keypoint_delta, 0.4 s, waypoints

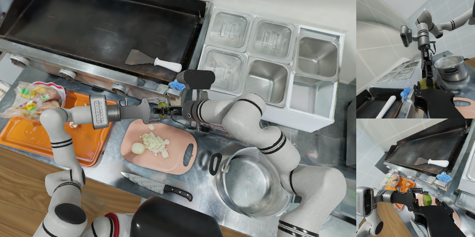R -43 606 265, -55 76 36, 83 46 30, 63. L -56 614 269, 97 18 16, 6 47 -88, 51. Camera 901, 0 93 36, 100 0 0

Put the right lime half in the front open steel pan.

R494508504500500501501500501 L500500500499497506500503494
